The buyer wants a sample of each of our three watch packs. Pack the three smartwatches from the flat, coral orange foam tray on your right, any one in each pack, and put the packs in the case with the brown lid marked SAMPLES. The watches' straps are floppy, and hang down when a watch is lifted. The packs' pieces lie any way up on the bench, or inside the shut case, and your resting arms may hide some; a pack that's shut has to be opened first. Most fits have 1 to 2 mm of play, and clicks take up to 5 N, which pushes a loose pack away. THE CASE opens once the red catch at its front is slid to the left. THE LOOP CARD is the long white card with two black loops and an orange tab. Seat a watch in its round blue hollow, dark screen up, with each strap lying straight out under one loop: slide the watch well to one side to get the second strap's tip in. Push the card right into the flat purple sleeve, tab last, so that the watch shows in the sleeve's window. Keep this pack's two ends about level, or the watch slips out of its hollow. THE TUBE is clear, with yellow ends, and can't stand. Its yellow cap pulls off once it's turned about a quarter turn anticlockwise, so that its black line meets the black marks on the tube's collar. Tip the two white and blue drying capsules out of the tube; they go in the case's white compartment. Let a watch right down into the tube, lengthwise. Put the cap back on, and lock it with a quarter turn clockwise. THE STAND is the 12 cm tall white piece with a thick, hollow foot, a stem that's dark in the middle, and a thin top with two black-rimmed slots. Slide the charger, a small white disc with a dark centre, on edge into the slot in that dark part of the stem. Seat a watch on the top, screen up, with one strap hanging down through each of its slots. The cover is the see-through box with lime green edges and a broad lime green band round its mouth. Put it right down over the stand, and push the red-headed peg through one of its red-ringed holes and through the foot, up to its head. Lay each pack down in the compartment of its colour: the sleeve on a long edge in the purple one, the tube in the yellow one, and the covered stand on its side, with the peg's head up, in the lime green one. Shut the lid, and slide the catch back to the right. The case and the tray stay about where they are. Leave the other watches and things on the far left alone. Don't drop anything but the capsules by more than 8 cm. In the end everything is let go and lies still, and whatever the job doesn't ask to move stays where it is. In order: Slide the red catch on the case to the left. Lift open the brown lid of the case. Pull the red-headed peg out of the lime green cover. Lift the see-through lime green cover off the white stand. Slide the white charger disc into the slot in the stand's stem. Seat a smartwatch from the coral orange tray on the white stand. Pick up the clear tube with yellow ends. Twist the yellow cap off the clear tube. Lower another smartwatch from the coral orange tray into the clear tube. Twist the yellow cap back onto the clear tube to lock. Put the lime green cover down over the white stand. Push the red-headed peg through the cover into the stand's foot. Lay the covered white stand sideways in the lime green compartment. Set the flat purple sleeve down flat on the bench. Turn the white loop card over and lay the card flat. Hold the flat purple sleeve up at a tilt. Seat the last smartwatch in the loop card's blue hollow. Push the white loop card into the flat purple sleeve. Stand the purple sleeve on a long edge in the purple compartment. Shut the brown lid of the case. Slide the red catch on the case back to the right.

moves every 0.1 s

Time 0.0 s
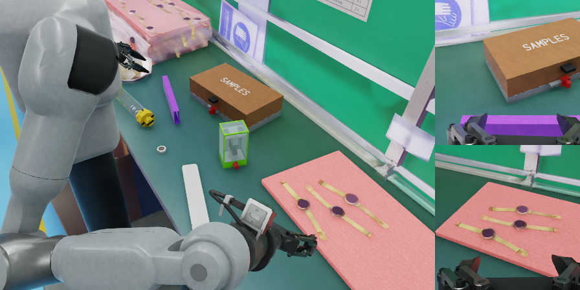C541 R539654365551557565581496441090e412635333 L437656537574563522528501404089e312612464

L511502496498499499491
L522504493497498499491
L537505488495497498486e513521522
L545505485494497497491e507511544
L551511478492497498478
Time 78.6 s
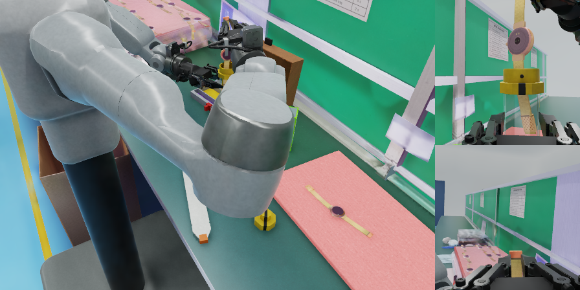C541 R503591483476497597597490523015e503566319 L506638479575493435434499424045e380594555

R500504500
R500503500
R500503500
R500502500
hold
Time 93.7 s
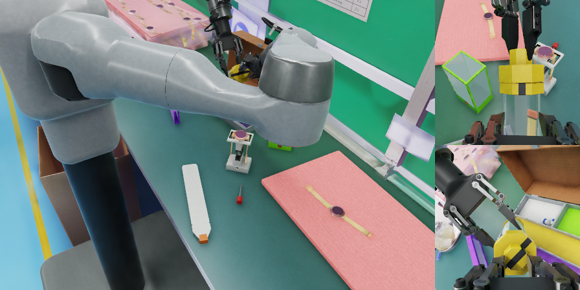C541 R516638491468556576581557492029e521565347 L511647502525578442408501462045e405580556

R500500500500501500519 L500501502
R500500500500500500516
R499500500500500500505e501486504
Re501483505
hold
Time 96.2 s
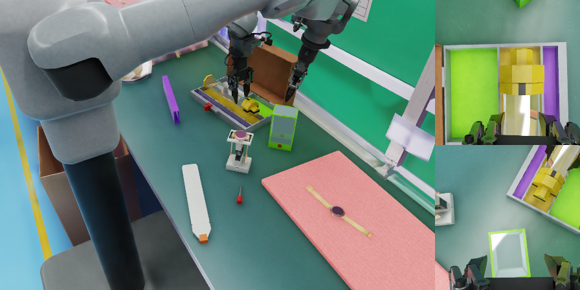C541 R551655484477597507530501595073e522546403 L519684522505600496423501437045e440564541

R508520494497491494500 Le507486494
R502518495498497497500 Le508483492
R503510492 L501499504
R503501491
R505496493
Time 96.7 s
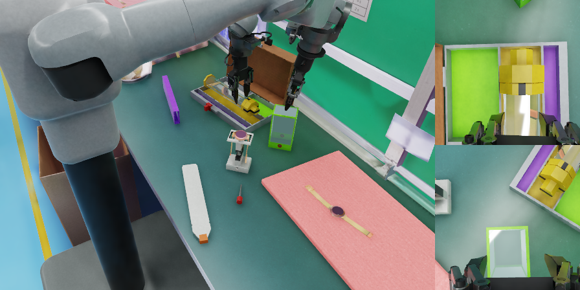C541 R550661485480598505526501597073e521548406 L519684522504600496423501437045e442561540

R506496493
R506496493
R506496493
R504496496
R502497498
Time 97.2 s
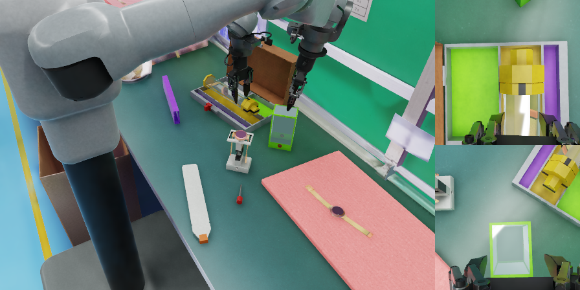C541 R551661483481598504526501597073e521547406 L519684522504600496423501437045e442560540

R501499498
hold
hold
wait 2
R497509499 L500502498
R495519499 L500505497500499500490
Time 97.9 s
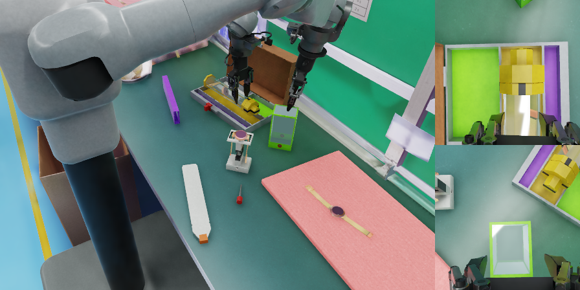C541 R551662483481598504525501597073e521547406 L519684522505600497423502436045e442560539

R493525498 L500508498
R493526497499499501500 L499510499e507497494
R494522499 L500511500e508496493
R495520500 L499511502
R498512500500500500470e503513498 L499512502
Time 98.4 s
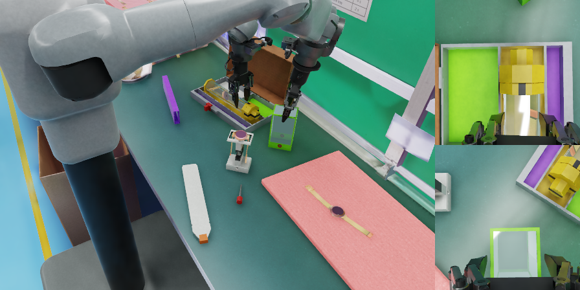C541 R549672483481598503524502597069e522551407 L520689522505600497423502436045e445561537

R499506499499500500470e503511496 L498514500
R499501501500501501478 L498510499500500500517
R500501501500501501486 L498505500500500500517e503498497
R500501500501501500486 L498502500500500500515e503496497
R500501500501500500486 L498501500
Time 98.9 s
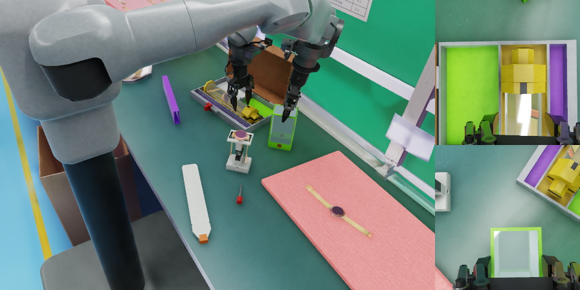C541 R549672483481598503525502597058e522554406 L520691522506600497423502436061e446562536

L497502499
L497502498
L498502499
L498501500
hold
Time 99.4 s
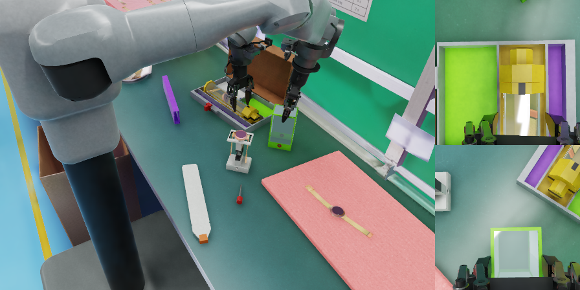C541 R549672483481598503524502597058e523553406 L519691522505600497423502436062e446561536

hold
hold
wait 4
R500490500 L500488500
R500479500 L500475499
R496464498 L498465492498498497500
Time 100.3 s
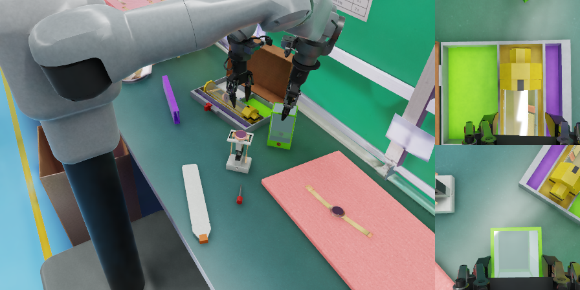C541 R548668482480598502525503597058e522551404 L519686522506600497424502435062e443558538

R492456497 L495464482496496494500
R482451491 L484474462491491488500e462482526
R474449486501501499490 L478482444488488483500e451495532
R468449481 L467488435486488483507
R467450478 L468487431485488482507
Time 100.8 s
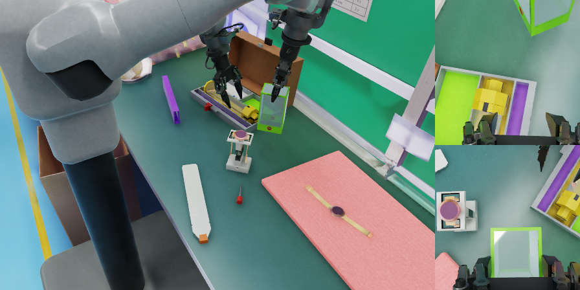C541 R536647475481598503526502597058e520535391 L512674503535593486441510420065e422556551

R465454474 L468488432485488481508
R463458471 L467488431485488481500e462531515
R461469468 L467488433485488482506e471536509
R461478466 L467488435485488483500
R467493470501498500490 L471490443487490485505
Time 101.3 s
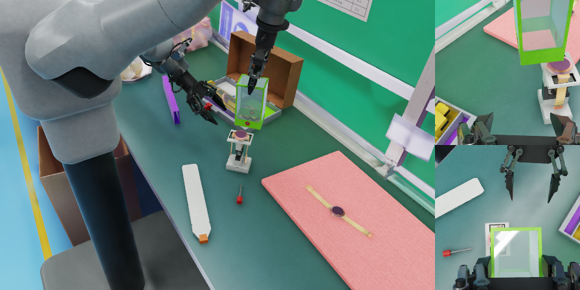C541 R518633461481598503525502597058e515523372 L500667474569569479465507406074e406573557

R475503475 L474492450489491487500
R487511486 L481495463492493490500e500540493
R495514494e500500501 L483498469493496494500e499536493
R500510499e501499505 L493498485496497497500
R499504498 L497499493
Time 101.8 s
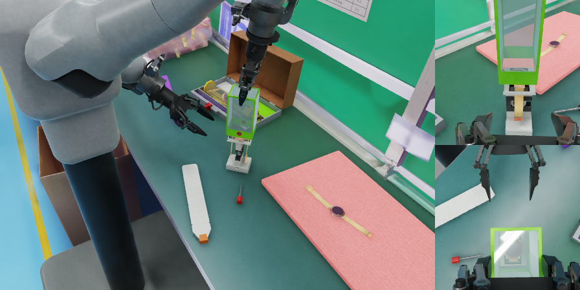C541 R513638456481598504525501597058e514523367 L493665460580557480475500403076e406588555

L501498498
L501499498
hold
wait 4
R500502499
R500504499
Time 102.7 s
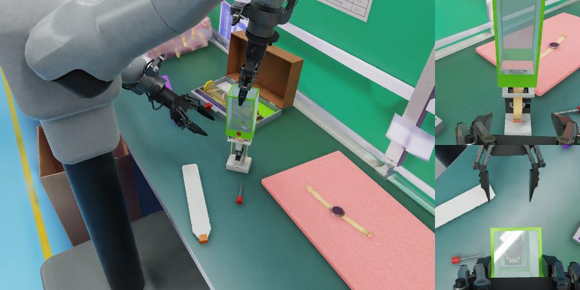C541 R513638456481598504524501597058e514523367 L494665459580557480475500403076e406589554

R500504499
R500504499
R499506499
R500505500
R500505499
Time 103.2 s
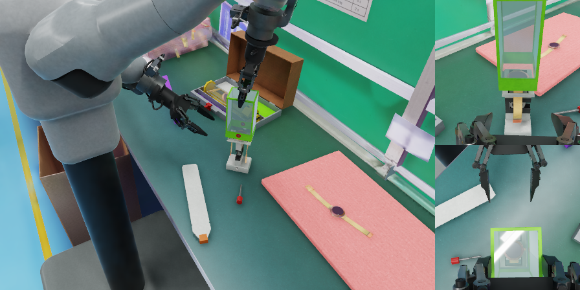C541 R513640455481598504524501597058e515523368 L494665459580557480475500403076e406589554

R500505500
R500506500
R500507499
R500507499
R500507499
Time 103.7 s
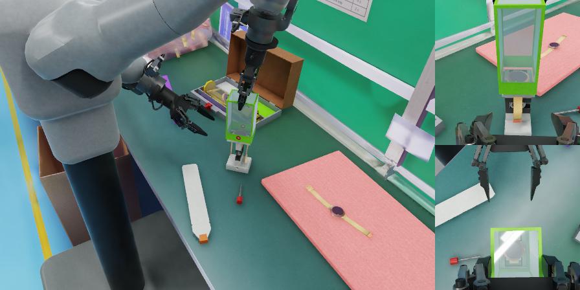C541 R513642455481598504524501597058e515524368 L494665459580557480475500403076e406589554

R500507500
R500507500
R500507500
R501505499
R501503499
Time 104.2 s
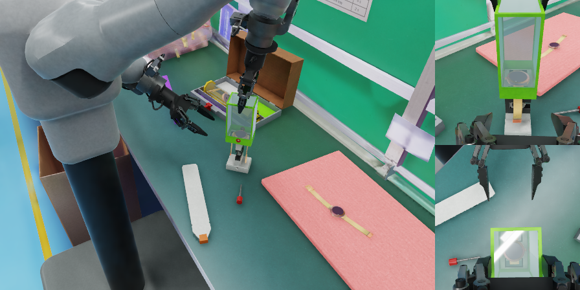C541 R513644455481598504524501597058e516525369 L494665459580557480475500403076e406589554

hold
hold
R500514500
R500526500
R499534498
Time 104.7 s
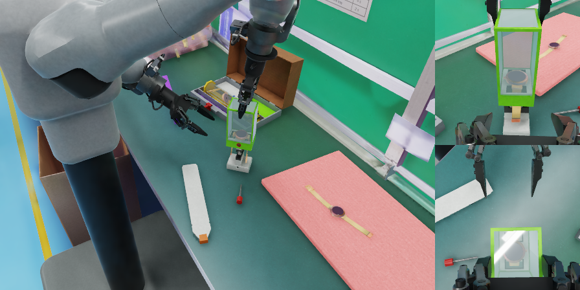C541 R513650456481598504524500597058e517527370 L494665459580557480475500403076e406589554

R498535498
R499535499
R499535499
R499528498
R499521498
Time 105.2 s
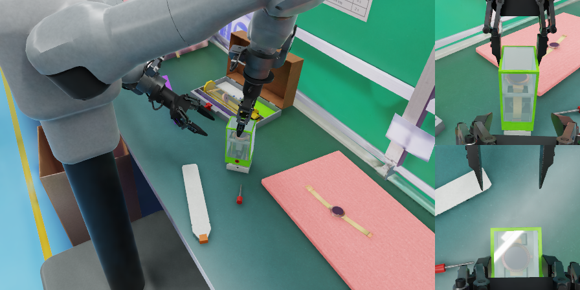C541 R513665456481598504524501597058e521534375 L494665459580557480475500403076e406589554

R500516499
R500514500
R500513500
R500513500e505512503
R501509499499500500532e504510501
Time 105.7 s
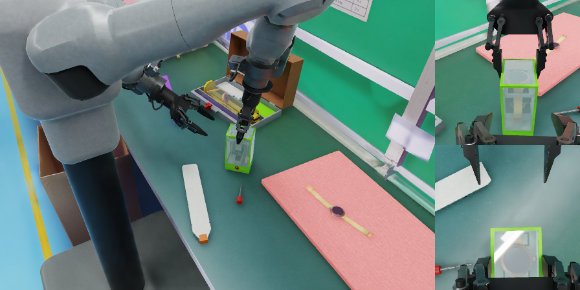C541 R512672455481598503524501597060e522538377 L494665459580557480475500403076e406589554

R500503500499500500532
R501500501500500500526
R500500500500500500509
R501501500
hold
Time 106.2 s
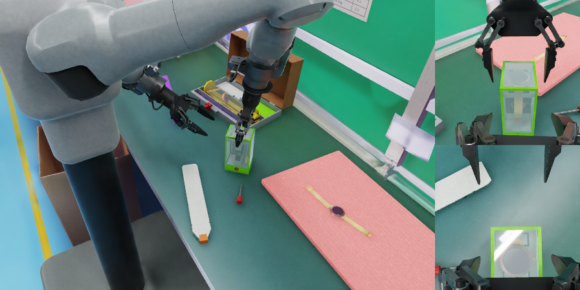C541 R513672455481598503524502597089e522538377 L494665459580557480475500403076e406589554

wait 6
R502487499
R504474499
R506461495502503500500
R505457489503506500500
R499469468507516502483
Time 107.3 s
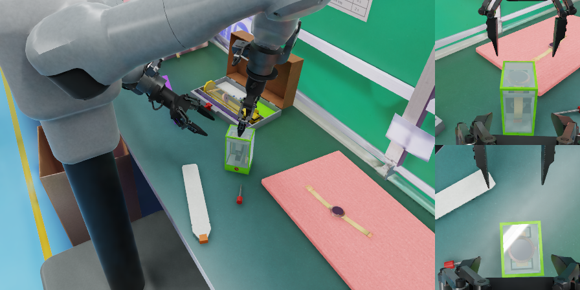C541 R514659451481598506530500595087e518535365 L494665459580557480475500403076e406589554

R493483450511524504483
R488495439512529507472e463536383
R489498444512530507481e448554385
R491503451513530508488
R491507456514530509500
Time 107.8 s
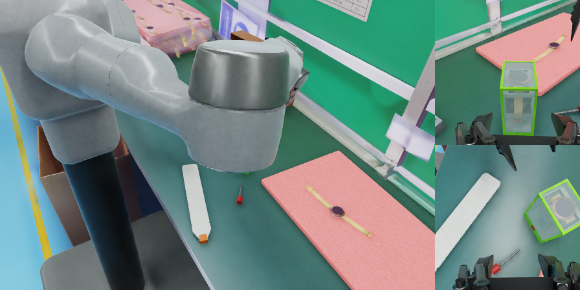C541 R512658424481593531571491570057e497555318 L494665459580557480475500403076e406589554

R493513464515530509482
R494517471516531509483
R496526475517533510482
R497534476517534511491
R497545482515531511495
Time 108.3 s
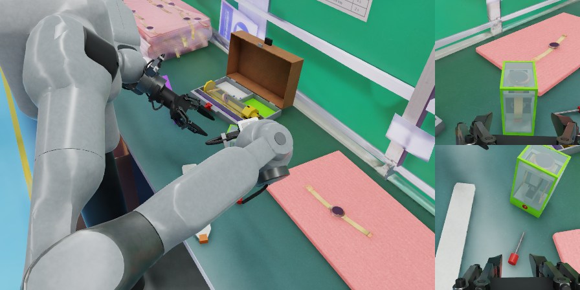C541 R513669410492580559596491525035e453599300 L494665459580557480475500403076e406589554

R499550488514529510500
R497549498512523509500
R497546506510518507500
R498531514506509504500
R499521517502503502500
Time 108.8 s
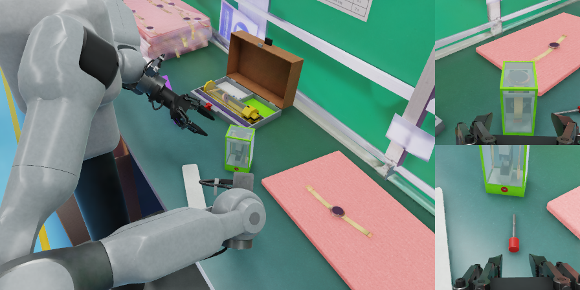C541 R513689410503570571600501495035e434611305 L494665459580557480475500403076e406589554

R502508512
R501502506
R501499502
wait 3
R500505506500502500500 L508505498
R500511512500504500500 L516510497
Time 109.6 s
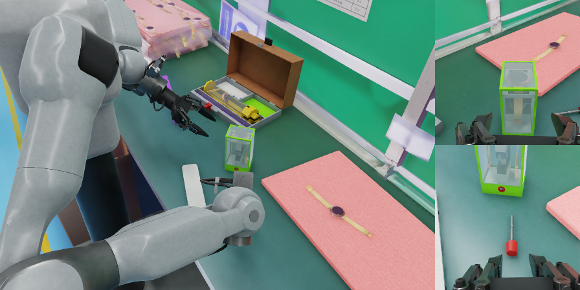C541 R514692413505570571600500493035e435614306 L496666459580557480475500403076e408590554

R498512515501503500500 L520513496500501499500
R498511515 L521514496
R501511512 L521515496
R501510511 L522514496
R501506507500501500473 L520514496e509512492
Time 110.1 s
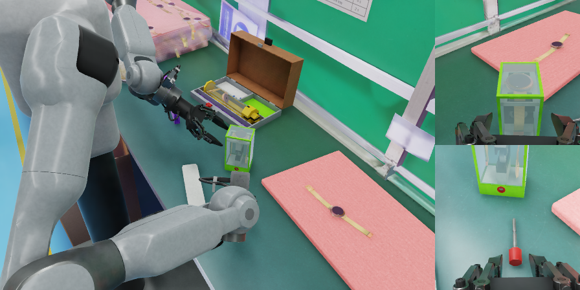C541 R514698419506570571600500491031e436618309 L506672456580556479474500403076e416594550

R500502503500501500473 L519513496e507512493
R500500501500501500482 L516512497
R500499501501500500493 L514509497
R500499501501500500493 L508506499500501501467
R499500500500500501494 L503502499500501500467
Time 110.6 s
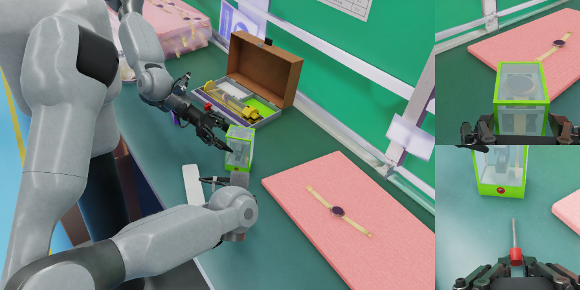C541 R514698419507570571600500490015e436619309 L512677455580557478474500404063e420597547

L501500501500500500476
L500499501500500500486
L500499500500500500486
L500500500500500500486
hold
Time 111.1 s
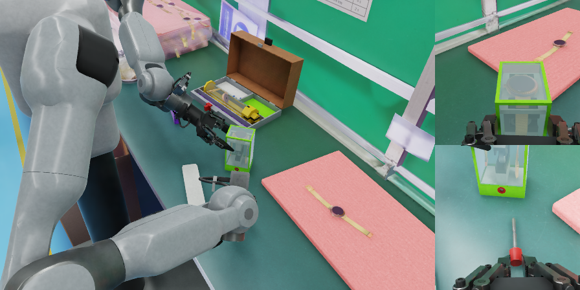C541 R514698419506570571600501490015e435619310 L512677455580557478474500403058e420597547

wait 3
R500490500
R500480501 L500501500
R491483512504506498490
R482493523507511498490 L500502500
R476504527507511500490 L500502500
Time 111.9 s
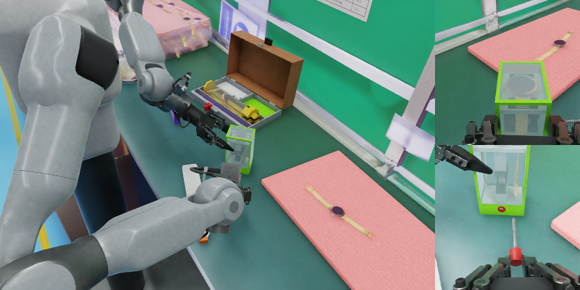C541 R511692425515566574598498481015e428620311 L512677455580556478474500403058e420597547

R480508526506509501490
R490510520504505501490
R496512515
R502508507e498509508
R500503503e497505505
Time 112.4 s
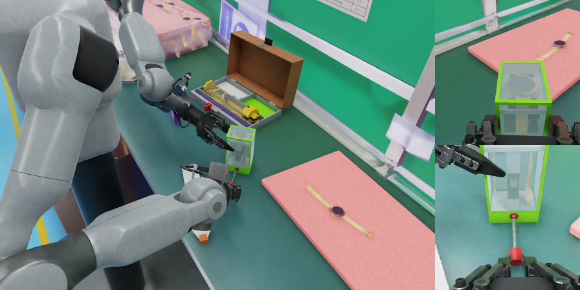C541 R508696432519563576597500476015e422624316 L512677455580556478474500403058e420598547

hold
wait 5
R500499499
R500498498
R500498500
R500499503
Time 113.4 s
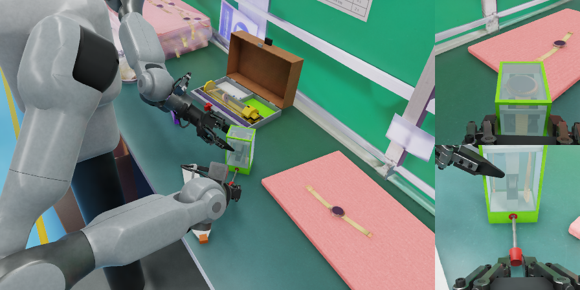C541 R508696431519563575597500475015e422625317 L512677455580556478474500403058e420598547

R501499505
R501499506
R501500506
R501500506
R501500505
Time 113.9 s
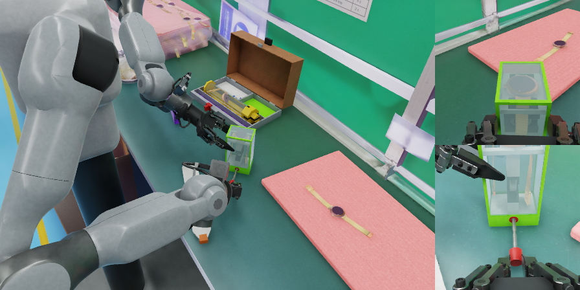C541 R509696433519563575597500475015e423626318 L512677455580556478474500403058e420598547

R501500505
R501500506
R501499505
R501499503
hold
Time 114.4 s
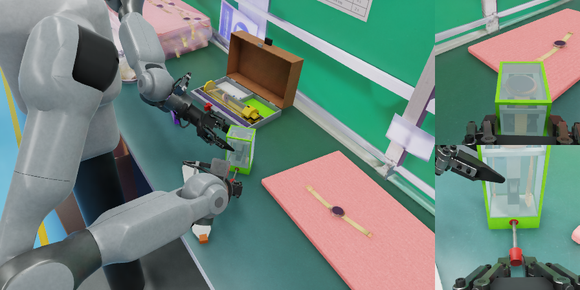C541 R509696435519563575597500475015e423627318 L512677455580556478474500403058e420598547

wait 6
R501500504
R502500508
R503500510
R503500510
R503500509
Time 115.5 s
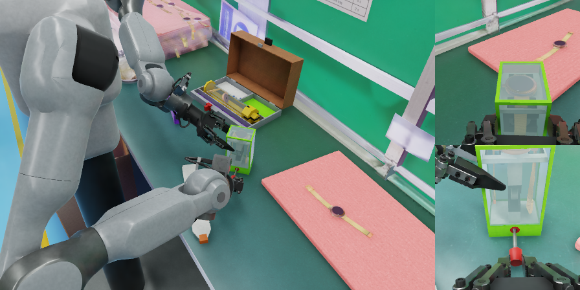C541 R510696439519563575597500475015e425629320 L512677455580556478474500403058e420598547

R503500509
R503500510
R503500510
R503500510 L499502500
R503500510e499510511 L499502500
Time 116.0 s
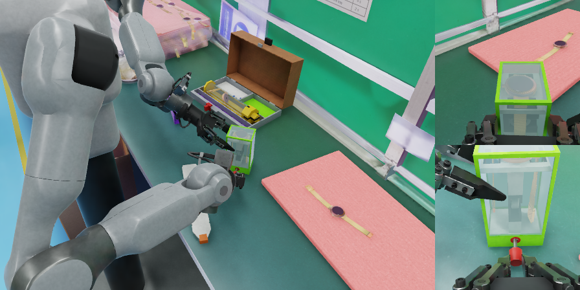C541 R512696443519563575597500475015e428632323 L513677455580556478474500403058e420598547

R503500509e498510512 L499502500
R502500508 L498502500
R502500506 L498502500
R501500504 L498502500
R501500504 L498502500
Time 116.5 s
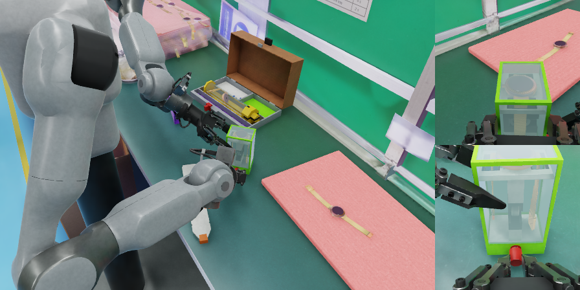C541 R512696446519563575597500475015e427635327 L513677455580556478474500403058e420598547

R501500505e496506509 L498502500
R501500505e495507511 L498501500
R501500505 L498501500
R501500503 L498502499
R500500502 L498502498
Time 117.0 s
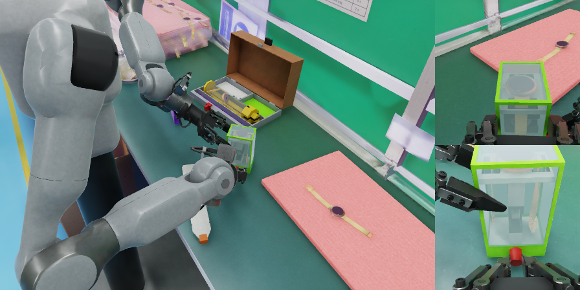C541 R513696447519563575597500475015e427637329 L513677456580556479474500403058e420597547

L497502497
L497502497
L497502497
L497502497
L497502497
L497502497
R500500501500500500517 L497502497
R500500501500500500517 L497502497
R500501501500500500515 L497502497
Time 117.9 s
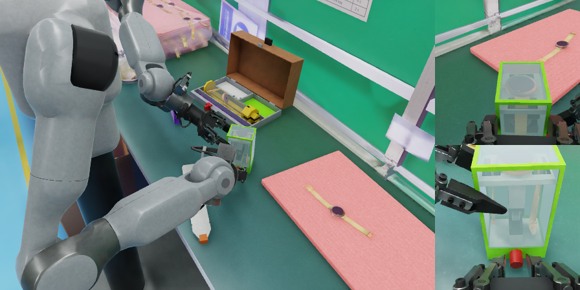C541 R513696448519562576597500475029e427638330 L513677456580556479474500403058e420598547

R499501499500500500505 L497502497
Re493503506 L497502497
R500502498e492504508 L497502497
R498493490 L497502497
R495486481 L497502497
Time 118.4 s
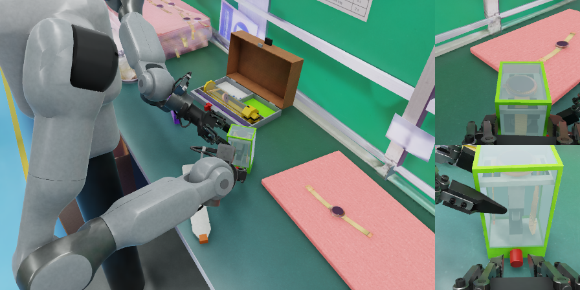C541 R513694446519562576597501475032e425637329 L513677456580556479474500403058e419596548

R499478468499496500500 L497492500500504501490
R505476460499492500500 L496482502500507501490
R514474453498489498500 L496482514500516499490
R515475452498488498500 L498486521499525498490
R517477450498488499500 L501493535501527498490e469468518
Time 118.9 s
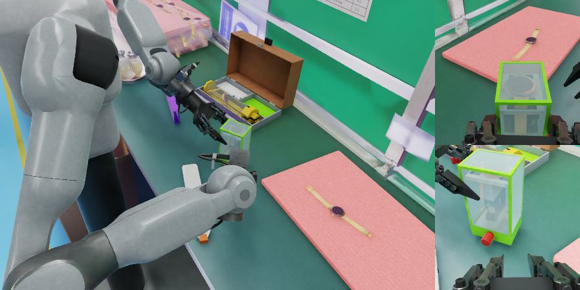C541 R515681429506561579600501491032e431627317 L508674459569557456447498415058e412585554

R517477449498489499500 L504494537501527497490e478477511
R517479452497490499500 L503494535500528498490
R515480456497490499500 L504493536501528498490
R512485465498492499500 L505494538501528497490
R510489472498494499500 L505495535501529497490e522502493
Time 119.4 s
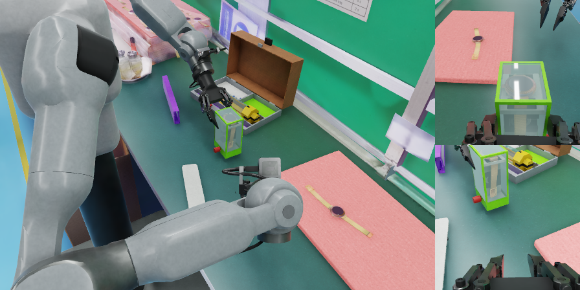C541 R521670411493562579600500508032e441617308 L505673473536556425410498456058e412578555

R504496484499497500500e510481488 L504497535501528498490e528508489
R502500492e507481488 L506495533500526498490
R498504494 L507498528500522498490
R497503496 L508502523500517498490
R498502497 L507508513500509498490
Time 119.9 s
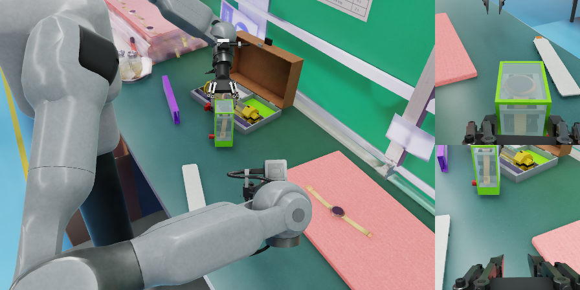C541 R522669408493562578600500509032e444612305 L503675486503556418400499496058e427583548

R498502497e502490494 L507512505
R499501498e503488493 L504506500499500499525e499512498
R499502497 L502500498499500499525e497508500
L502498498500499500521
L501498500500500500506
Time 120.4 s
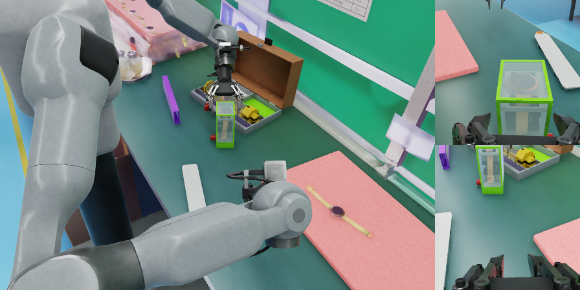C541 R521670408492562578600500510032e445609304 L504677487503556417400500496082e428586547

L501498499
Re503491495 L501498499
Re503491496 L501498498
L501498499
hold
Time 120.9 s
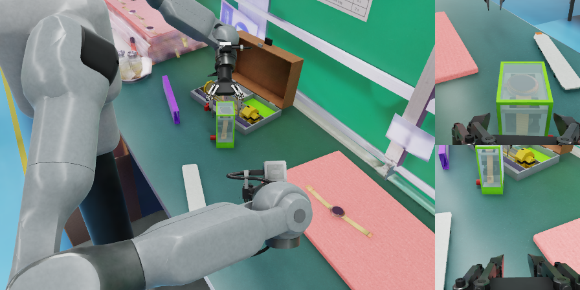C541 R522670408492562578600500510032e445608303 L504677486503556417400500497082e428586546

hold
hold
hold
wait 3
L500493510
L500486521
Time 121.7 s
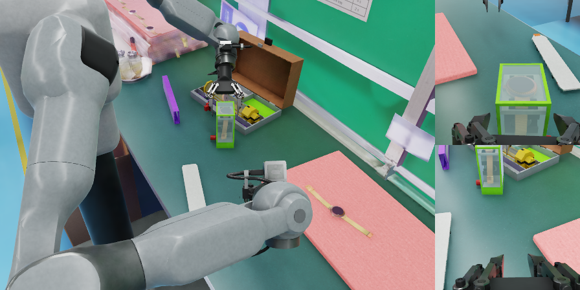C541 R522670408492562578600500510032e445607302 L504675488502556417400500497082e427585547

L499479531506502494500
L496477534511505488500
L491476523515511483500
L487481513518514481500e466475517
L485484502518515480500e462482516
